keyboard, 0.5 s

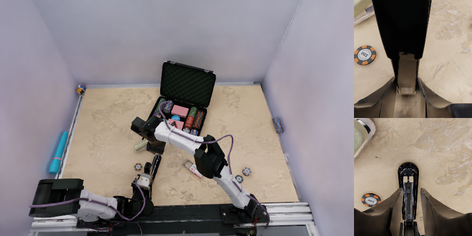R -88 934 421, 9 97 23, 97 -3 -25, 24. L -125 963 294, 25 30 92, 97 0 -26, 24. Camera 1000, 0 83 55, 100 -1 0

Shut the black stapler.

R> w1 L> x24
